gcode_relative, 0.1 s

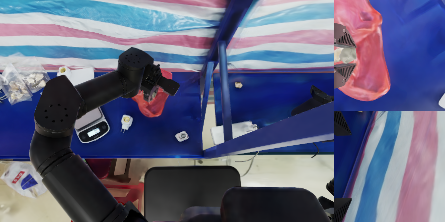R 484 -440 158, 75 32 -58, 38 -92 -2, 108. L 464 220 41, 1 0 -100, -86 52 -1, 30. Camera 172 155 951, 23 0 -97, 0 -100 0

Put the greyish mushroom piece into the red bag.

T2 G91 G1 X1.0 Y0.1 Z-4.6 A0.0 B0.0 C0.0 S28.2
